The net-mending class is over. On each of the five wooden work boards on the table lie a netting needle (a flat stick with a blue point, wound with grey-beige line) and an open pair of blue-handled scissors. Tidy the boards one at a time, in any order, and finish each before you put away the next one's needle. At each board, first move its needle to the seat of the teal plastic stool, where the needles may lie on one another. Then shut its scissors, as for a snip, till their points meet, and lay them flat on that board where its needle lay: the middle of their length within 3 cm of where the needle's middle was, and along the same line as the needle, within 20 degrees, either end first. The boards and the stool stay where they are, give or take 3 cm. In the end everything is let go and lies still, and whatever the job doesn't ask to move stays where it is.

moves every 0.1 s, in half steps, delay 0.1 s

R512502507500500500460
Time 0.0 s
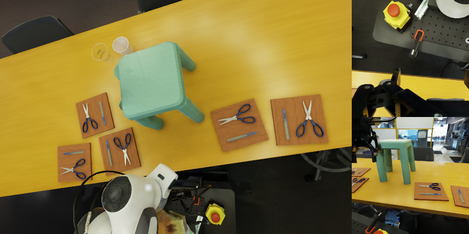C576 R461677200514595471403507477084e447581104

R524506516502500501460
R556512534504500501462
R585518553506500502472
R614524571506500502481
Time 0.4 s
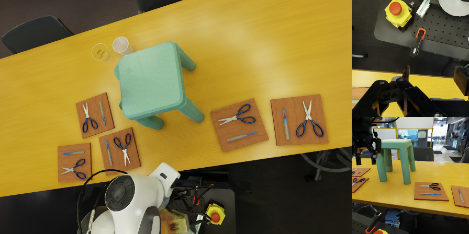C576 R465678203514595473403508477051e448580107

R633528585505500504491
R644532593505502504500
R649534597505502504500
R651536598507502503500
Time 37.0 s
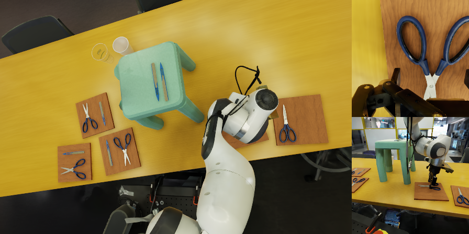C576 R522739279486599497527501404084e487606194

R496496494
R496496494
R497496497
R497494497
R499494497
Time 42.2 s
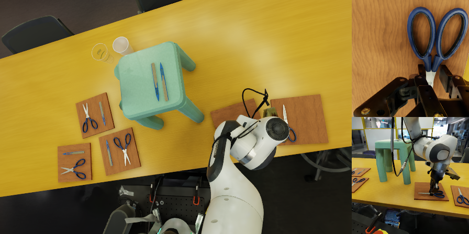C576 R528738256486599496527500404023e487596184

R500500500499500502520
R500500500500500500511
R500486500
R500470500
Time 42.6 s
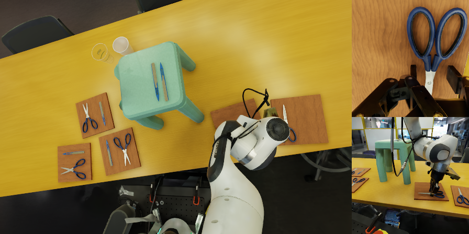C576 R528738256485599496527501404042e487596183

R480446486500500500529
R458422469497500501529
R412420439497506501526
R373424411498512499516
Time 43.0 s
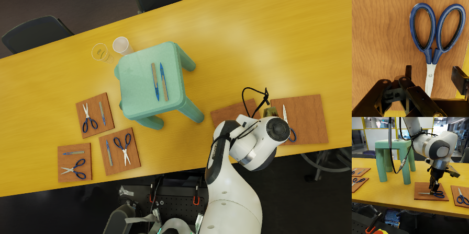C576 R525732256485599497526502404064e483592180

R342440393497524497508
R327454387497534492500
R319464391498544489500
R316470398499550485500
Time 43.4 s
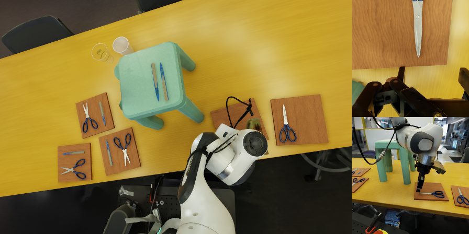C576 R501726244483599498515500401072e470581170

R317474407500558483500
R319474414500562483500
R321476424500568483500
R325476431500572483500
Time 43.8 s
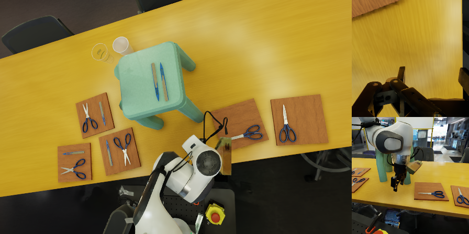C576 R472725233487599500487498401072e453575159

R327478443498574482500
R329480450500576483500
R328482463500578483500
R327484471500578483500
